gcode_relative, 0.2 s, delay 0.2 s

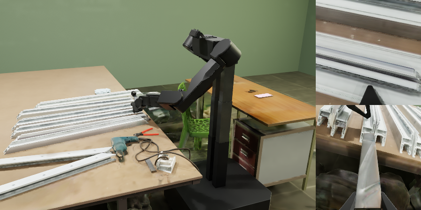R 135 -271 46, 97 2 -25, 8 -96 25, 25. L 416 -242 49, 24 -68 -69, -94 -33 0, 0. Camera 947 1683 820, -32 -88 -34, -94 34 0

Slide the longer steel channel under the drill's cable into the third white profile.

T1 G91 G1 X20.6 Y0.8 Z-0.4 A-1.6 B-0.2 C-0.3 S0.0
